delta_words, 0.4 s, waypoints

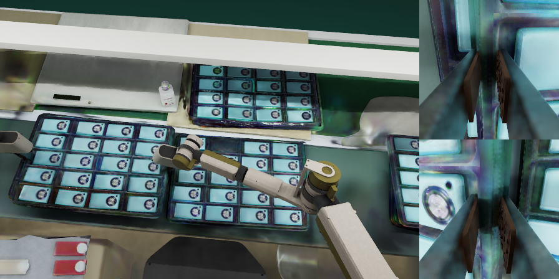R -153 1158 432, -38 92 6, 92 39 -8, 15. L -682 1153 475, 12 99 -1, 99 -12 -9, 13. Camera 1261, 1 90 43, 100 -1 0

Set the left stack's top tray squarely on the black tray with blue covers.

R right 153 up 2 near 10 tipaway 0 close 5 L right 152 up 2 near 12 tipaway 0 close 6
